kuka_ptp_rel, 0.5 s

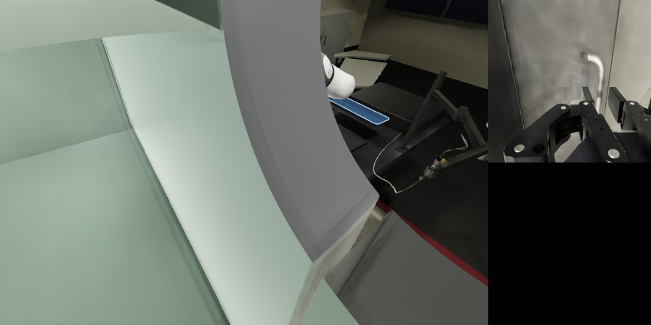R joints 10 56 31 -113 -131 137 56, 492 397 90, 64 11 -76, -77 8 -63, 26. Camera 886 615 957, -45 -61 -66, -80 60 0

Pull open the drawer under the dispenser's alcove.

PTP_REL {A1 0.07, A2 1.40, A3 -0.30, A4 1.62, A5 -0.44, A6 0.25, A7 -0.41}
GRIP(25.9)
